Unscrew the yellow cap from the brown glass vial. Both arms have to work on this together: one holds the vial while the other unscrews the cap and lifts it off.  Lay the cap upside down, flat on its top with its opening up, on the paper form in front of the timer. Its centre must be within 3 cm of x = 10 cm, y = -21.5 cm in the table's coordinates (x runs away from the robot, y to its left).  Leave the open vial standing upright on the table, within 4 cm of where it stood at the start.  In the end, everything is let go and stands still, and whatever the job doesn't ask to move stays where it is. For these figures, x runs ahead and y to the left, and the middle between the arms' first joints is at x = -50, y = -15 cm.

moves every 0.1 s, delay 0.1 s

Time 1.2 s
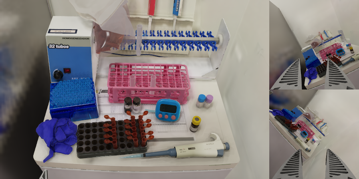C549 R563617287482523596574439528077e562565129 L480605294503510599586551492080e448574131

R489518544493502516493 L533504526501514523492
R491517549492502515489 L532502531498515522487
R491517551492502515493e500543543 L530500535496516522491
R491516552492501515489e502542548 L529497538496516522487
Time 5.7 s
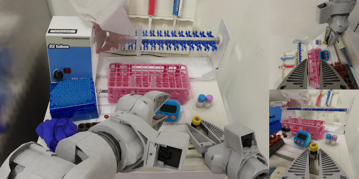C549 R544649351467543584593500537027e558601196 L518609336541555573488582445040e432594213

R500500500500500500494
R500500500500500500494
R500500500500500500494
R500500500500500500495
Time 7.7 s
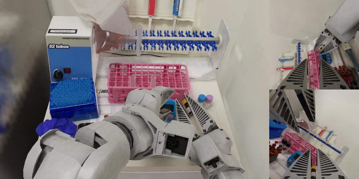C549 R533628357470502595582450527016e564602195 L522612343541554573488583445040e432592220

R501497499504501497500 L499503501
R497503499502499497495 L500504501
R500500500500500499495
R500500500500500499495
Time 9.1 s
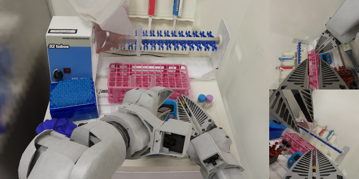C549 R533627357473504596583450526009e561601193 L521612343544554572496581442034e432593217

R509508498484507508512 L491500495491494480494
R511509498481508509509 L491501493490493477494
R511509497480509510512 L490502492489492475494
R510509497480509510508 L490502492488492474494
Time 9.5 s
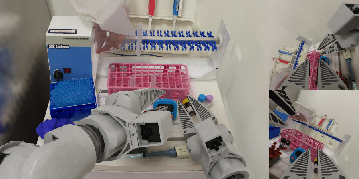C549 R537631357481526595590466527023e553599191 L517611341553546571527570434024e434596208

R508508497480509510512 L490502492488492474494
R507504499480508510509e492497526 L490503492488492475494
R507503500481508510510e498499534 L490503492488493475494
R508503500482508509506 L490503493489493475494
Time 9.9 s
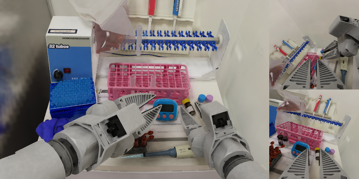C549 R541637355488553584597487522037e546597201 L512610338562534571559540430014e441600197

R504501500484507509500 L491503495490493478494
R503499501487506508500 L493501495492494482495
R505499502491504505500e501495528 L495501496494496488495
R503500501494502503500e504497519 L497503497496497492495
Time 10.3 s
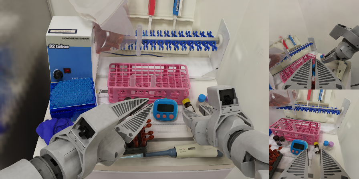C549 R542637355488565575598498517038e544595211 L509610337564526573570521432004e447602191

R504500500497501502500 L498502498498499496500
R502501500 L499502499e497500498
R501502499
R500502499 L499502499
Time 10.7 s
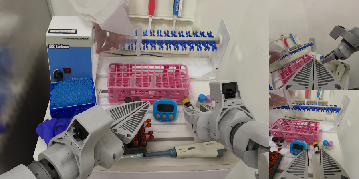C549 R543637356488566574599499516038e545594215 L509610337564525573571517432000e448602190

hold
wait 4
R501502502499499499500
R502504504497497499500
R504508509495494499495
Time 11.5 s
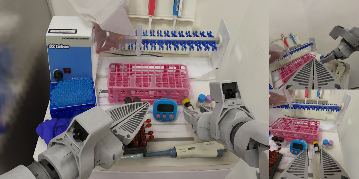C549 R543638356487568572598500518038e547594218 L509611337564525573571517432000e447602190

R507510514493491498495
R510512517492491497500
R510512518493493497500
R503512515495495498500
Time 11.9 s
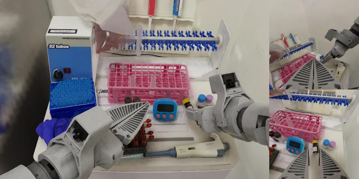C549 R545645361481576562596500529033e555593230 L509610337564525573571517432000e447602190

R500512512496497498500
R497510509498499498500e491491512
R497508507499499499500e488493506
R494505503
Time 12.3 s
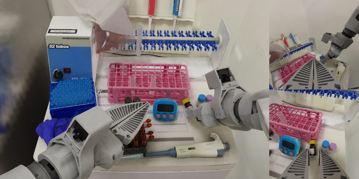C549 R545650364481579558595500532033e556590236 L509610337564525573571517432000e447602190

R497503502
R499501502
hold
hold
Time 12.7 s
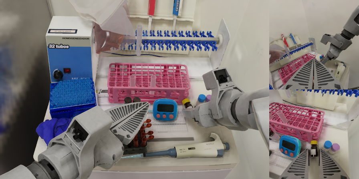C549 R544650364480579558595500532033e554589236 L509610337564525573571517432000e447602190

hold
R500499501
R500498501
R500498501500500499495
R500498501500500500495
R500499500500500500495
R499500500500500500495
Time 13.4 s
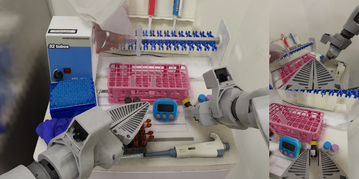C549 R544650365480579558595500532028e554589237 L509610337564525573571517432000e447602190

R500500500500500500495
R500500500500500500495
R500500500500500500495
R500500500500500500495
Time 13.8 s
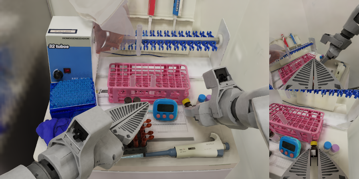C549 R544650365480579558595500532021e554589237 L509610337564525573571517432000e447602190

R500500500500500500495
R500500500500500500495
R500500500500500500508
hold
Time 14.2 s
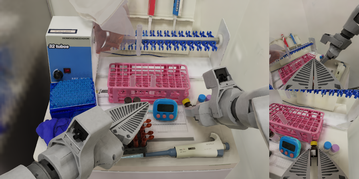C549 R544650365480579558595500532021e554589237 L509610337564525573571517432000e447602190

hold
hold
R500498499 L500500500499500499500
R500496499 L501501501
R501492498 L502502502497499496500
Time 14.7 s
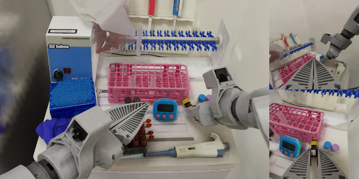C549 R544649364480579558595501532021e555589237 L509611337564525573571516432000e448602190

R501488498 L503503503494499492500
R500483496502499500500 L504505505491499488500
R498480494504498501500e499506489 L506507507489499485500
R495481490506496502500e498511480 L507508509486498483500
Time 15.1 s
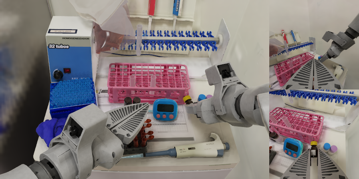C549 R545643363480578560594500533021e555590234 L510613338566523571574497432000e451602193

R489482487508495504500 L508508510485498481500
R488482485510493505500 L509508510485498480500
R487483484511492505500 L510509509485498480500
R487484483512492505500 L510508509484498479500e505499515
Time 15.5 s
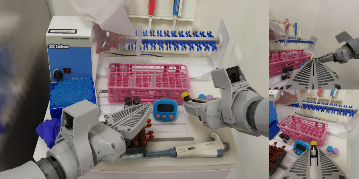C549 R539634358469567567591501542021e556595224 L512618342570518569570464439000e456602198

R486484482513492506500e496511460 L510507509484498479500e501499515
R486485481512492506500e496509462 L505512510484498481500
R483485481511492506500 L507511511485498481500
R486486484510493505500 L510508510485498481500
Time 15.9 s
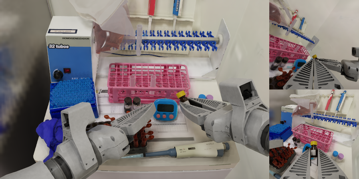C549 R534627352456552573586501551021e556599211 L514622345572512568556433452000e458602203

R489489487509494504500 L510507510485498481500e502497515
R492492491506496503500 L509506509487499484500e497498513
R494495493504497502500 L504509507489499488500
R497496496 L503504505493499491500
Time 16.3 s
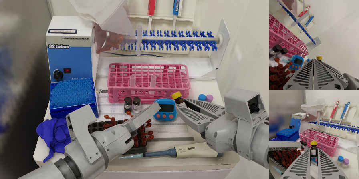C549 R531624349449543574582500557021e557600204 L516625348572507569539414467000e460601208

R499498498 L505501503496500493500
L504500502498500497500e494500502
Re505501499 L503498501e493500500
Re505501499 L499502500
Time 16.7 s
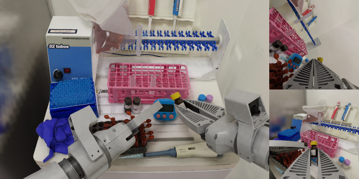C549 R531623348448542574582500557021e557600203 L518625349573505568534411471000e460601210

L498501501
hold
hold
hold
hold
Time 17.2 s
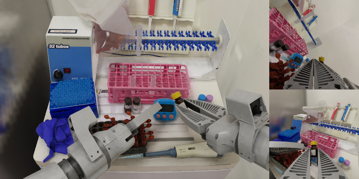C549 R531623348448542574582500557021e558601203 L518625349573505569534411471000e459601210

hold
hold
L503500503
L506500506
L512500510
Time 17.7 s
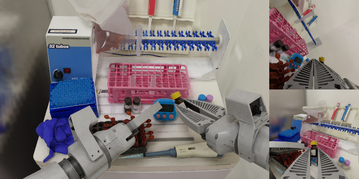C549 R531623348448542574582500557021e558601203 L519625350572505569534411471000e459600211

L516500514
L517501515e495496515
L517500516e493495516
L509500511
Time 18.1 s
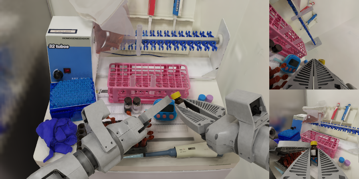C549 R531623348448542574582500557021e558601203 L526626355573505569534411471000e459599215

L507495507502500501500
L505492502504500503500
L503492499505500505500
L502492498508501508500e487501495
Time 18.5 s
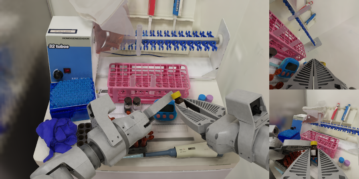C549 R531623348448542575582499557021e558601203 L527623357572505569538413467000e458599217

L502493498511501509500e483501497
L499495497512501510500
L499494497512501511500
L501493497513501511500
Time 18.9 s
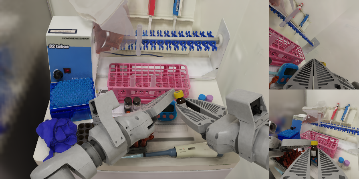C549 R531623348449542575582499557021e558601203 L528621357572506569550426455000e454599215

L501493496513502511500
L502493496513502511500
L502493496513502511500
L503493495512501510500
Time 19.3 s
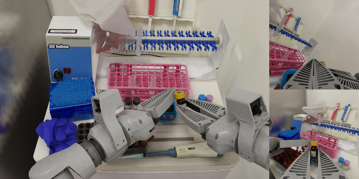C549 R531623348448542575582499557021e558601203 L528619356572506569560444443000e451599214

L503493495512501510500
L504494495513502511500
L504494494513502511500
L505494493513502511500
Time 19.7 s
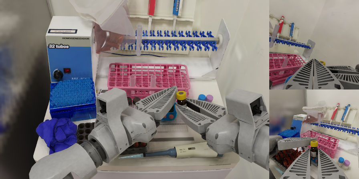C549 R531623348448542575582499557021e558601203 L528617355572506569567464434000e449599213

L505495493512502511500
L505496493512502511500
L506496493512502511500
L505497494511502510500
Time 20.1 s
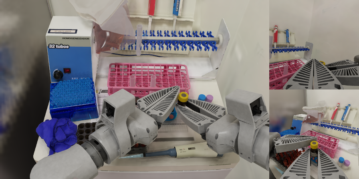C549 R531623348448542574582500557021e558601203 L529615354572506570570487430000e446599212

L504497495510502508500
L500498499506501505500
L497499502503501502500
L490500499
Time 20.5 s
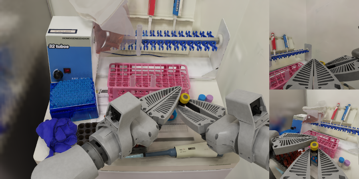C549 R531623348448542574582500557021e558601203 L530614353572505569569498428000e444599211

L484500494
L479500489
L478501486
L482502488
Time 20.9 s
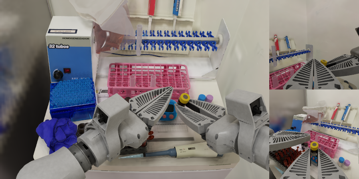C549 R531623348448542574582500557021e558601203 L522613350572504569569500428000e441599209

L488504490
L494504494
L498503497
L500503499
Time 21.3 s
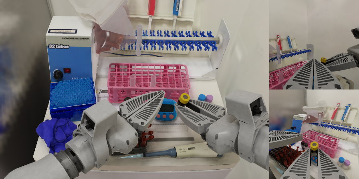C549 R531623348448542574582500557021e558601203 L519613348572505569569500428000e439599205

L500503499
L500502499
L500502499
L500502499
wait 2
